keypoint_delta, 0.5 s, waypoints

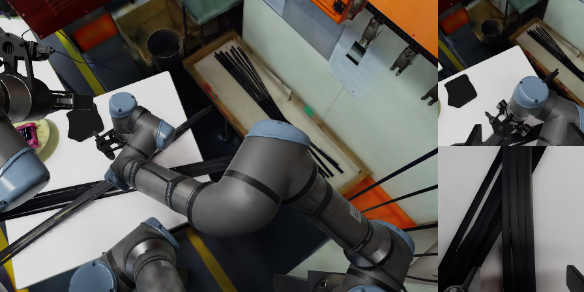R -353 1022 358, -20 97 -16, -62 0 78, 87. L -335 556 326, 6 87 49, 99 -1 -10, 88. Camera 1607, -4 93 36, 100 4 0

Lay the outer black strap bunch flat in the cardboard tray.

R494553499485500520517501477
